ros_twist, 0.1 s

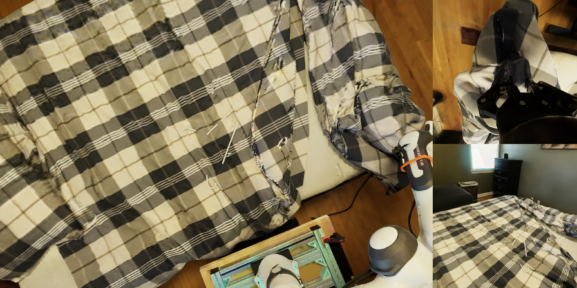R 277 -673 110, 0 0 -100, -20 98 0, 28. Camera 536 47 1192, 4 -2 -100, -38 -93 0

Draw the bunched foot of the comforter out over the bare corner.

twist: {linear: {x: 0.000, y: 0.000, z: 0.000}, angular: {x: 0.00, y: 0.00, z: 0.00}}
gripper: {position: 0.000}
